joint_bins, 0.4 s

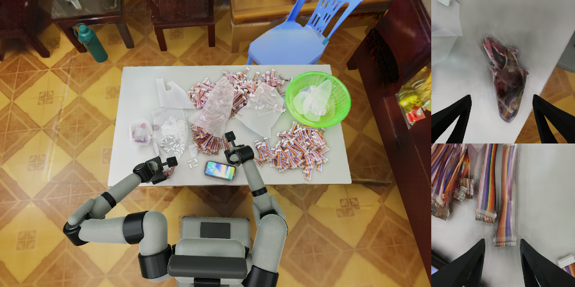R joints -4 12 -20 -110 21 86 8, 460 -84 27, 31 14 -94, 40 -92 -1, 39. L joints -18 75 -42 -127 6 49 -44, 349 263 37, 5 -13 -99, -93 -38 1, 70. Camera 67 -21 1280, 33 2 -94, 3 -100 -1

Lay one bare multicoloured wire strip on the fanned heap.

131 124 128 129 100 127 105 113 131 125 128 131 127 127 131 165
